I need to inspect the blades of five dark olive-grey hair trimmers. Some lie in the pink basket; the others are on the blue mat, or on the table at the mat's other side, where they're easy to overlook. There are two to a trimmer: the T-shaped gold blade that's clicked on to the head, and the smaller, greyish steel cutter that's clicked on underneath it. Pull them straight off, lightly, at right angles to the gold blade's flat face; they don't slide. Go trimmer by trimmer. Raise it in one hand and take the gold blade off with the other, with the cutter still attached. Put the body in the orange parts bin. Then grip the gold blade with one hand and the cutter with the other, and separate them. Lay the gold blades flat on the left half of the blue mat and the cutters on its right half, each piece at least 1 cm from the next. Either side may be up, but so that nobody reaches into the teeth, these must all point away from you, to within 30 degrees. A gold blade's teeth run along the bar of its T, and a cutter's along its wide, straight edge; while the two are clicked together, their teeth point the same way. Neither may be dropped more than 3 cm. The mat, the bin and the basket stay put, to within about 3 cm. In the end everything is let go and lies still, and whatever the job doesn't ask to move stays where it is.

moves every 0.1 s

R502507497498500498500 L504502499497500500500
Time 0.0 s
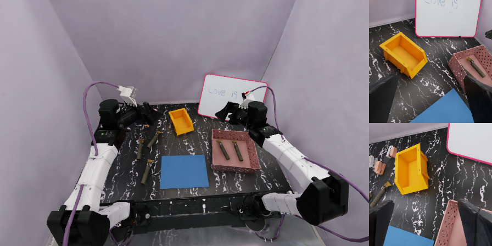C550 R552638387461531587588541525086 L466618371559514580579466448087

R503514494496499496500 L508504499494500500500
R506528488493498492500 L515507497489499500500
R508538483491497488500 L521508496486499500500
R509540481490497486500 L522504496485499500500
R510539479490497485500 L521502496484498499500
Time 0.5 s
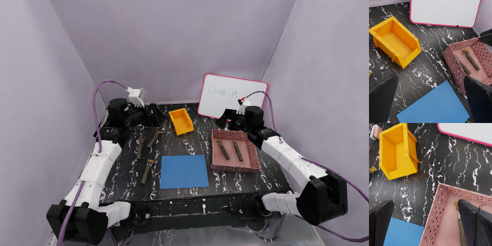C550 R554651383462544581591535523086 L472623370559526576578460453087

R512537480491497485500 L521504497483497499500
R513539479491497484500 L522506496482496499500
R510527484494498487500 L516503497486497499500
R509528485494498487460 L515502496486497499500
R509530485494497486460 L516501496486496499500
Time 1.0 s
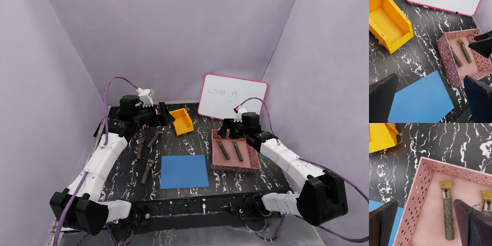C550 R557664377468558575594523523062 L480628369558541570579451464087

R510538483492497484468 L522502495484497499500
R509543485490497484495 L525503495483498499500
R507541490490497485500 L521504496484497499500
R506538495491498486500 L516502496486497499500
R506532496493498488500 L513500495488497499500
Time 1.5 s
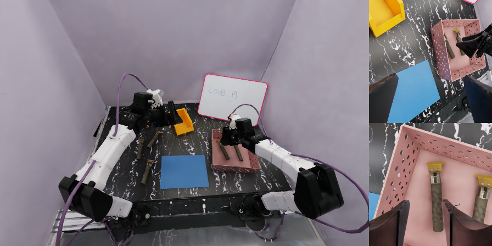C550 R559679372475571566596511525044 L488632368557554562580445475087

R505525496495499489500 L511497496491498499500
R505519498497499491500 L510495497493498498500
R503515499498499492500 L509495498495499498500
R503513500498499494500 L508494499496499498500
R502511501498499494500 L508492499497499499500
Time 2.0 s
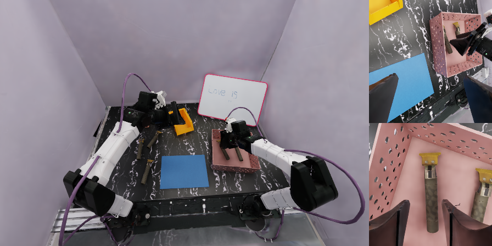C550 R560685371480576561596505526044 L491634367556560557580443482087

R502510501499499495500 L508491500497499499500
R502510502499499495500 L509491499
R501508502499499495500 L507492500498500498500
R501505502500500496500 L505492500
R500502503501500497500 L504491501
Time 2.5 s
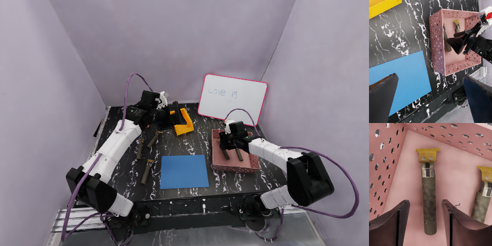C550 R560689371482579559596502526044 L492635367555563555580442485087

R500499503502500498500 L504489501
R501499503 L504488501
R501499503 L504488501
R500499503 L504490501
R500499503 L503495499
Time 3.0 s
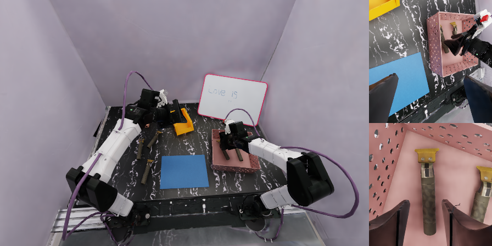C550 R561689371483579559596501526044 L493632367556561556580441485087

R500499502 L502499499
L502500498
hold
hold
hold
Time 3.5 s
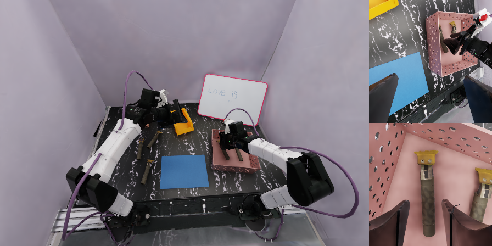C550 R561689372483578560596500526044 L493632367556561556579441485087

hold
hold
R499504500 L500501500
R499508501500499500500 L501502499498500500500
R499518501 L501503498496500501500
R499527502500498500500 L502505497494500501500
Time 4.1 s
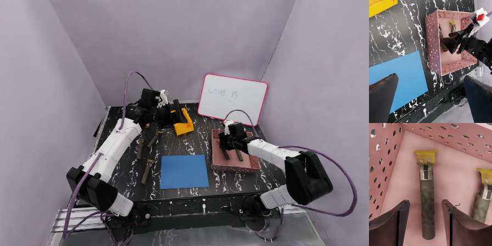C550 R561692371483578560596500527044 L494632367557562554579441485087

R499530502 L503507496492500501473
R498527504 L503508494491500500473
R497516506502498501500 L503509493490500500480
R496507508503499502500 L503509493490500500500
R497503506502499502500 L503508493490500500500
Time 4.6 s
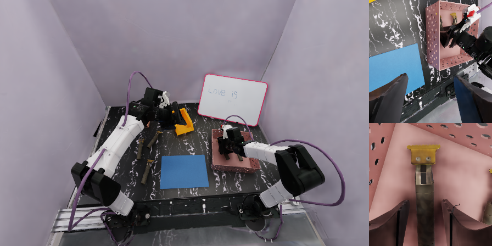C550 R561701372483578560596499528044 L495635366557567548579439491061

R498503502 L503508493490500501500
R499503499 L503508493490500501500
R499503498 L503508492490500501500
R499503498 L503509492490501500500
R499503498 L502509492489501500500
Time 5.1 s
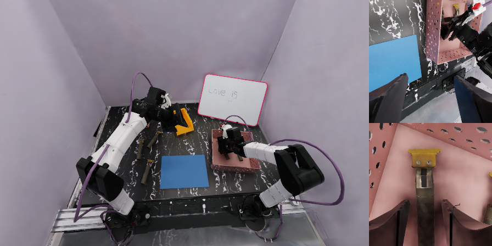C550 R560701372483578561596499528044 L496637364557572540579439498061

R499503498499499500460 L503509492489501500500
R500503498499500500460 L503508492489500501500
R500502498499500500470 L502508492489500501500
R501502497499500500479 L502508491490500501500
R501494497499500500479 L502508491489500500500
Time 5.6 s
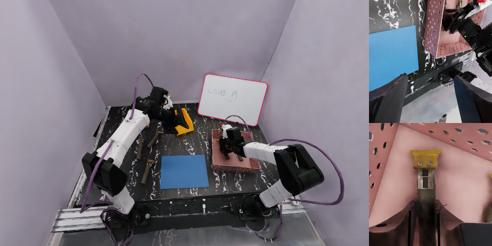C550 R560701373482577561596499528022 L498640363557576532579439504061

R501485497499500500479 L502509491489500500500
R500470497500500499490 L503508491490501500500
R500456498501499497490 L503508492490501501500
R499447501504499497490 L502506492492501501500
R497434510510498496490 L502505493492500500500
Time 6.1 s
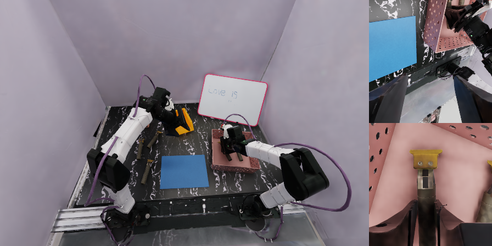C550 R561696369484581557596499530022 L499642361557579524579440510061

R496428513515498494490 L501506492492500500500
R498426512516498492490 L501505492492500500500
R500439511514499493490 L501505494493500501500
R493442506516499491490 L501505494493501501500
R486444501518499489490 L502505493492501501500
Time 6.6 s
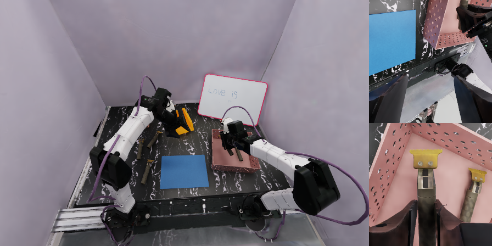C550 R559682369486576564593488534022 L500644360557580519579440514061

R483447500517498489490 L501506493493501500500
R476448499519499491490 L501506492492500500500
R474452499521502492490 L501506492492500500500
R469457495521503491490 L501507492491500501500
R475461498519503495490 L501507493492501501500
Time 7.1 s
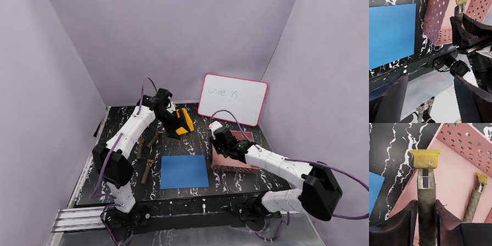C550 R546676361489569571586471542022 L501645359557581514579441518061

R477461499519506497490 L501506493493501501500
R476462500520507497490 L501505492493501500500
R468462497521507496490 L501504492493501500500
R469464498519505498490 L501504493493500500500
R470462500520506499490 L501504493493500501500
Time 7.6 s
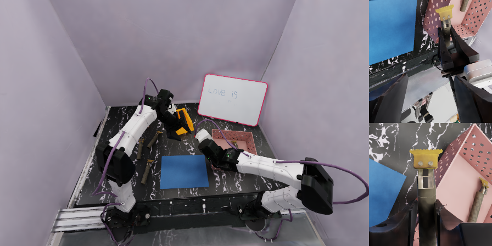C550 R534674354492562578579456543022 L501647358557581509579442520061

R470460500521507500490 L501505492492500501500
R463459497522506499490 L501505492492501501500
R466461498519505501490 L501504493493501500500
R471462498519506501490 L502507493493500500500
R477461500518507502490 L504508492493500500500
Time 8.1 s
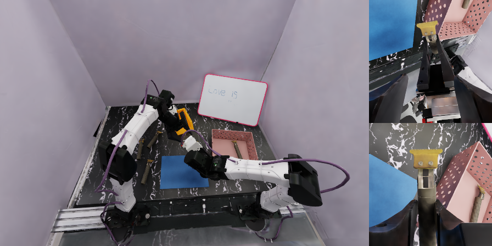C550 R522672349493551585574445539022 L502648358557582505579443523061

R477462499518507502490 L505510492493500500500
R480464498515506502490 L504511493493501501500
R488467501513507503490 L506516494494500501500
R496468505511507504490 L506518495495500501500
R499469505510507504490 L507518495496500501500
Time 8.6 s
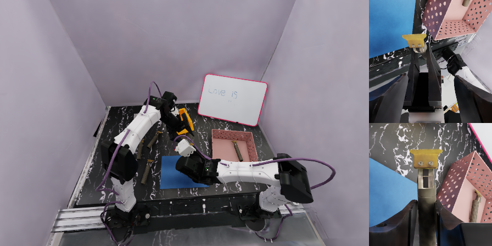C550 R516670347494545589572441535022 L505650357558582502579444525061

R499470504510506504490 L506518496496500501500
R498471504509506504490 L505516497497500501500
R498471504509505504490 L503515497497500501500
R498472505509505505490 L503517497497500501500
R499471505509505505490 L503518497496500501500
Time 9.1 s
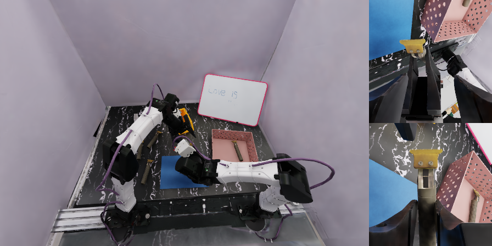C550 R516670347495544590572440533022 L507652356558581502579443524061

R498472505508505505490 L504518497496500501500
R498473504508505505490 L502515497497500501500
R500479503506504504490 L501513497497500501500
R504488502504503501490 L499511496497499502500
R505495500 L499510496497499502500
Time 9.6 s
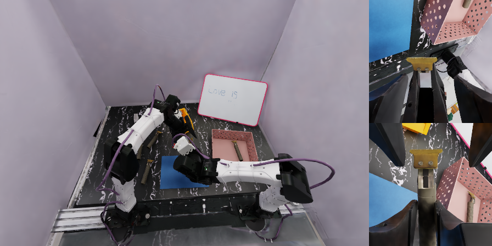C550 R515663348497537593576441527022 L508654357558581502578443525061

R504497500 L498510496497500502500
R503498500 L498510496497500502500
R501499500 L497509497497500502500
L498506498
L499504499
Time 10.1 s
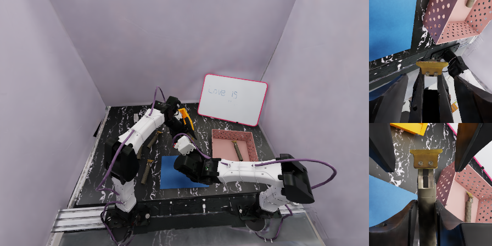C550 R515662348497536593576441526022 L508656356558582500579444526061

R500502500 L499502500
R500502500 L499502500
R500502500
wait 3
R500502500
L500501499
R500501500 L502502499
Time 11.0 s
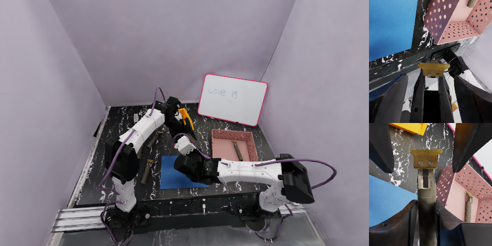C550 R516662348497536593576440526022 L508657356557582499579445526061

R499500500 L504503499500501500484
L507505499500502500484
L506505500500502500488
L505504500
L503500501
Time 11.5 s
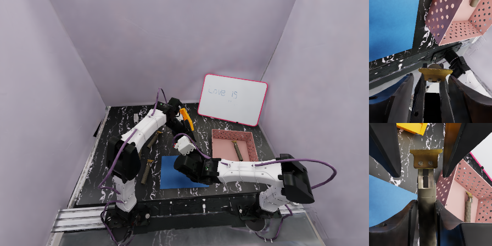C550 R516662348497537593576440526022 L509659355557582497580446527045

L503498501
L503498501
L503498501
L503498501
L502498501
L502498501
L501498501
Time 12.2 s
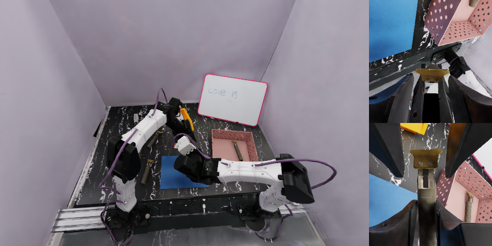C550 R515662348497537593576440526022 L509658356557582498580445526045

L500498501
hold
hold
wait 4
L500499500501500500460
L500500500501500500460
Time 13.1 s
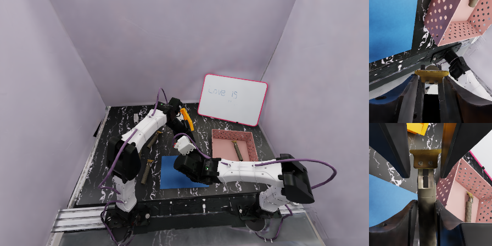C550 R515662348497537593576441526022 L510658356557582498580445526029

L500500500501500500467
L500500500501500500476
L500500500501500500476
L500500500501500500476
R503504500 L497496500
R506508500 L494492500
R509511500 L491489500
R511514499 L489486500
R513516499 L488484499
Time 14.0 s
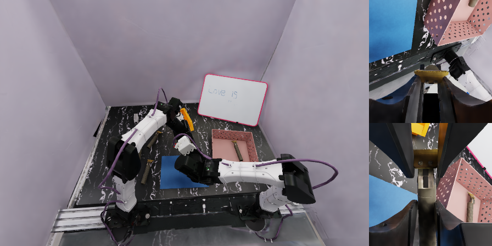C550 R515662348495536593577442526022 L510658356557582498580445525025

R515519499 L487482499
R517522499498501496490 L485482499
R519525499498501494490 L484482499
R520525499497501494490 L485482499
R514519499498500496490 L489484497
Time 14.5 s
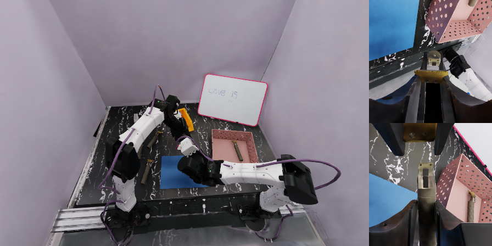C550 R518666348496536593577441526022 L506655356556583498580446525025

R509513499 L493486496
R507509499 L494488496
R506508499 L495488497
R506508499 L495488498
R506509499 L495488498
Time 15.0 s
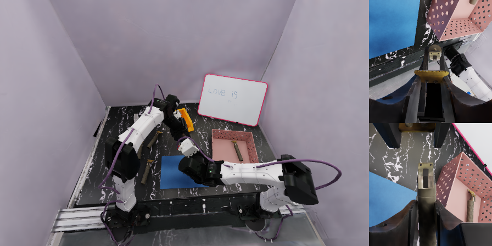C550 R519667348496537593576441526022 L506654356556583498581446525025

R505508499 L496490498
R503505500 L497492498
L499495497
L501497498
hold
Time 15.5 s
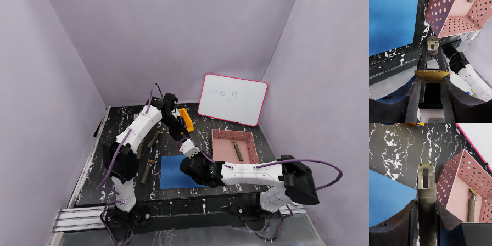C550 R520669348496537593576441527022 L505652355557582498580445525025

hold
hold
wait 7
R498499507499500502490 L492501501500500497490
R496499515498500504490 L485501501501501495490
R490498528495500507490 L470501500503501490490
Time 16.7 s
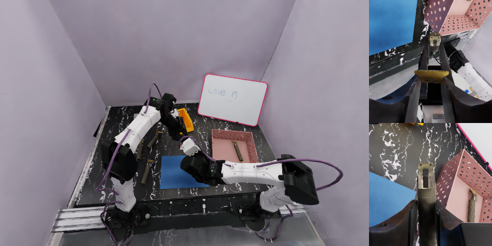C550 R521669351497538592577442527022 L502651355559581498578443525025

R484496538494499511490 L460501500506502487490
R476493543493498513490 L456500499507503484490
R468491546493497515490 L463498498509505483490
R465491546493496516490 L470500496509507482490
R465493546492495516490 L475503492509508482490
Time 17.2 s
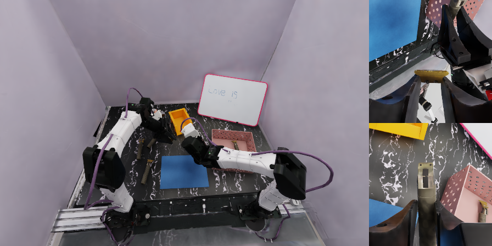C550 R518668366495547588584454529022 L486651354572570504567429521025

R470494535494495514490 L484503493507507485490
R471495535494495514490 L495503489507506485490
R470495536493496514490 L506502485508506484490
R468495543493496516490 L510504480508505482490
R474496536494497513490 L510502485507504485490
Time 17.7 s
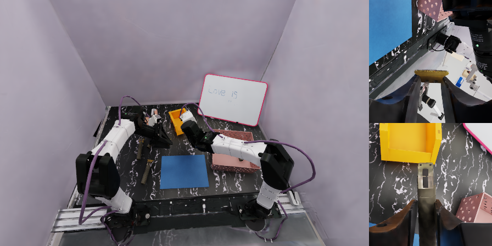C550 R511667381487552584589468533022 L483653349582557506556418513025

R476501534493497513490 L513501487507504484490
R474504534492497514490 L516502487507504483490
R470504541491497516490 L518506482506503482490
R475503534493498514490 L516503485504503485490
R477505533492498514490 L517500486506503485490
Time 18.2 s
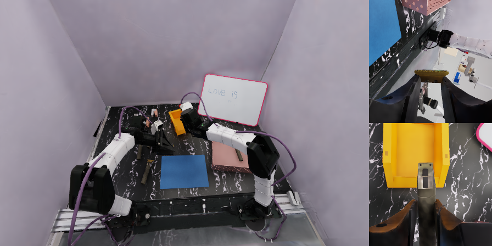C550 R507670395481558579592482535022 L487655342590542508542409504025

R475506533492497515490 L518499487507503484490
R471506540492497517490 L519504482506504482490
R475505533493498514490 L516502486504503485490
R477507533492498514490 L516499488506503484490
R476506530492498514490 L516498489507503485490
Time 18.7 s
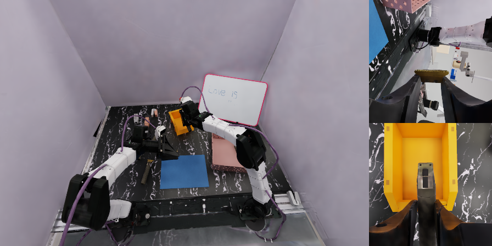C550 R501674408474562574593496536022 L493657336596527509527404497025

R474503532493497515490 L515500485506503485490
R478504529493498514490 L514498488506503486490
R483505519494498511490 L510495493506502489490
R484504515495498510490 L509495495506502490490
R484502511496498509490 L508497495504501492490
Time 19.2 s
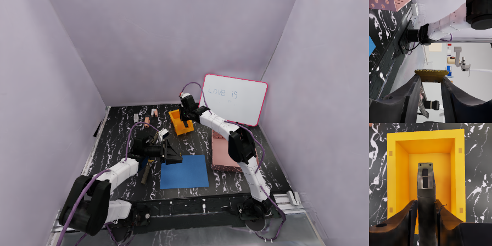C550 R497677417468564570593508536022 L497656332599513508514401490025

R483498512497498509490 L507502493503501494490
R484498512497498508490 L506505494501501495490
R487498511497499508490 L505506496500501496490
R488499511497499507490 L505507497499500496490
R489500510497499507490 L505508496499500497490
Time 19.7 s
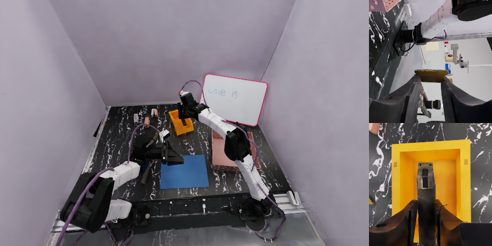C550 R495677421465564568592513536022 L499655330600507506508401487025

R489500508498499506490 L504507496
R490500505498499506490 L504507498
R490499503498499505490 L503507499499499499490
R490497503499499505490 L503509499
R490495504500499505490 L502510500497499500490
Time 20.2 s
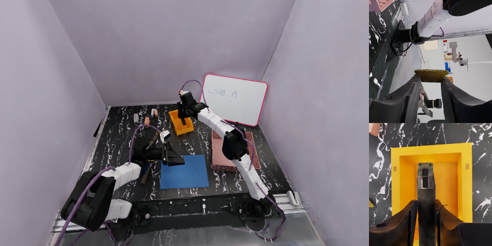C550 R494678423464565567592514536022 L499655329600504505505401484025

R491496502500499505490 L502511501497498500490
R491497502500499505490 L502511501497498501490
R492496503501499505490 L502511500497498501490
R494497503501499503490 L502509501497498501490
R496497503 L501505502
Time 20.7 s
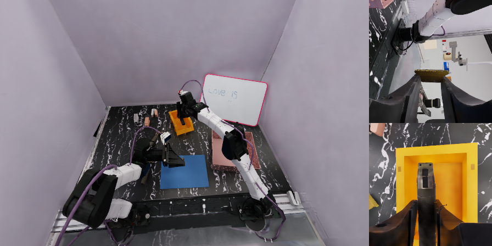C550 R493678422461565566591518536022 L500657328600505505505401487025

R497497503 L501502503
R499498502 L500500503
R500498501
R500498501
hold
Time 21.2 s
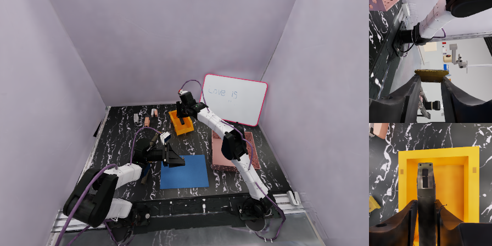C550 R492677423460564566591519537022 L500657329600505507506401487025

hold
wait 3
R501501499
R501501499
R501504499 L503500500
R501506500500501500490 L505500499
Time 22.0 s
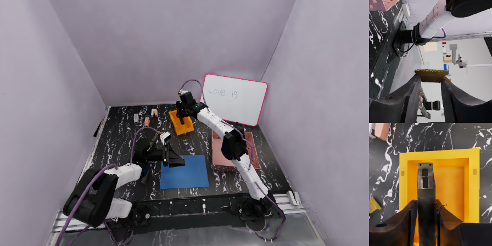C550 R492678423460563566591519537022 L500657329600505507506401487025

R500515501 L511500500
R498522501500502500490 L517499500
R496524502500501500490 L520498502
R494523502500501500490 L519496504
R493522502499501500490 L516492507503498498490
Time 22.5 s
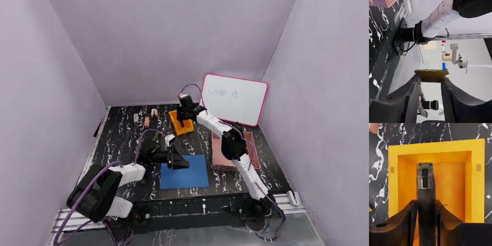C550 R492684423461564566591519537022 L505660327600507505507401491025

R494525501 L513489508504498498490
R495530499497501499490 L512488508504499498490
R495528498497501499490 L512488507504499498490
R495523498 L512489506504499498490
R496521498498501499490 L511490505504499498490
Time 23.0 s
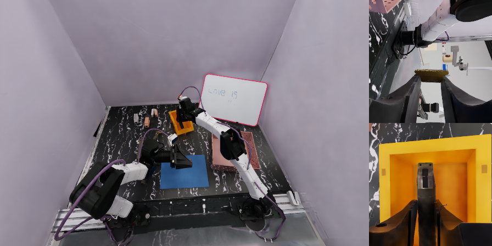C550 R491689424461565565591519536022 L508660328600507506508401490025

R496523498497500499490 L510490505504499498490
R496523497497500498490 L509489506504499498490
R496524496497500498490 L510489506504499497490
R496521497497500499490 L511489505504500497490
R495515497 L509489505504500497490
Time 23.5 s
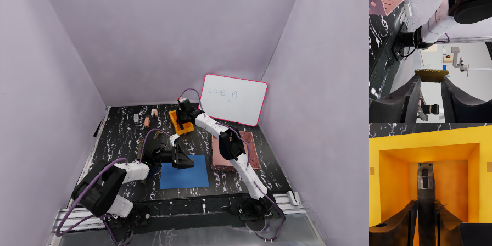C550 R491694424462566564592519535022 L511661328600507506508401491025

R495512497 L507488505504500498490
R495512497498500499514 L505487505504499497490
R495511497499500499507 L504488505504499498490
R495511497499500499506 L504489504504500498490
R495511497 L504489503504500498490
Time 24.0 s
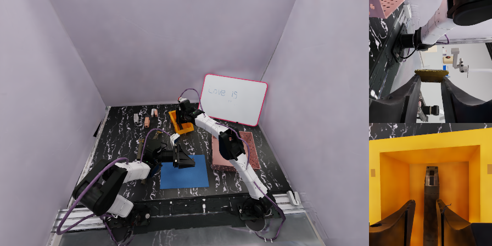C550 R491694424461566565592519535029 L511660329600507506507401490025

R497512496 L503490503504500498490
R497512495 L502493501
R499506497 L500496501
R499505497 L500497500
R499505497 L500497500
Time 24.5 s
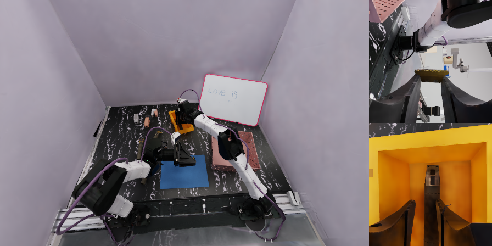C550 R490695424462566565592518535029 L512658330600506507507401488025

R500506496 L500497500
R501505496 L500497500
R501505496 L500498500
R501505496
R501505496
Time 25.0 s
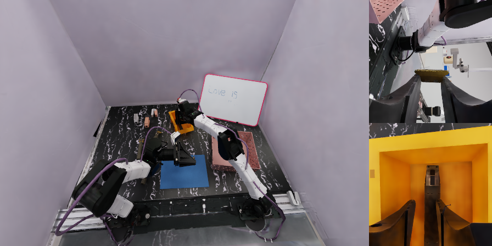C550 R490695424462566565592518535029 L512657330600505507506401487025

R501505496
R501505496
R501505496
R501505496
R501505496
R501505497
R502500497
R504494496499500500500
R506480495500501500500
R509466494502501501500
R512452491503501502500
R512434493505500505500
R505422504510500508500
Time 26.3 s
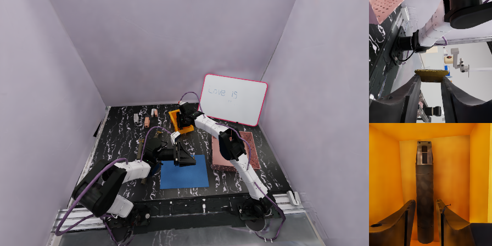C550 R494697418465573559593517534029 L512657330600505507506401486025

R501424510513500509500
R501436513513501508500
R506439504508499511500
R511433496505497515500
R511428494505497517500
